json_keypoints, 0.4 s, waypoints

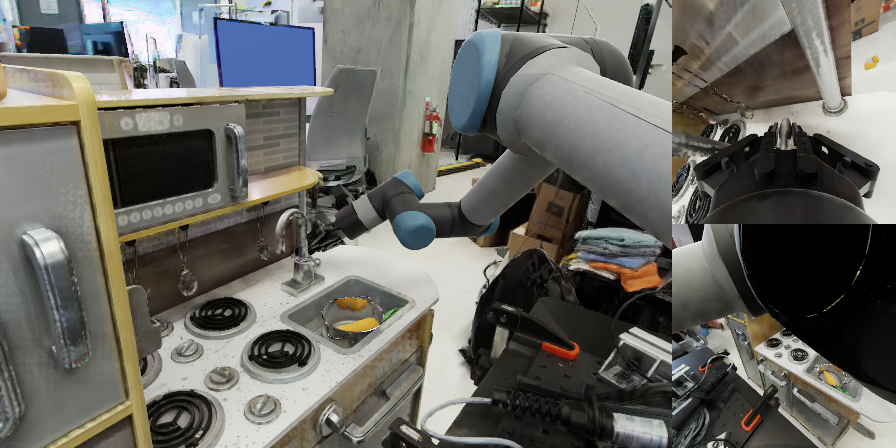R 855 -247 59, 61 53 -59, 22 -83 -52, 23. Camera 223 390 473, 60 -71 -36, -75 -66 4
{"arm": {"points": [781.5, -310.8, 129.5, 850.1, -229.3, 70.2, 859.5, -264.5, 48.1]}}

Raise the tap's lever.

{"arm": {"points": [753.6, -312.9, 162.6, 815.2, -231.7, 95.8, 838.0, -266.7, 87.8]}}
